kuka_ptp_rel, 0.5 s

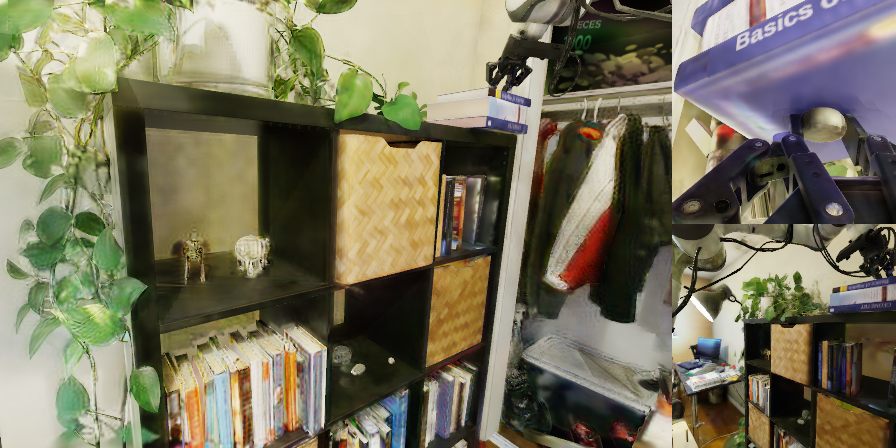R joints -1 8 -33 -77 6 121 -1, 633 -364 117, 50 -30 -81, 52 85 2, 35. Camera 79 696 -103, 77 -61 -19, -62 -79 3

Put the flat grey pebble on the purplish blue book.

PTP_REL {A1 -0.10, A2 -0.13, A3 0.27, A4 -0.16, A5 -0.51, A6 0.16, A7 0.33}
GRIP(49.2)
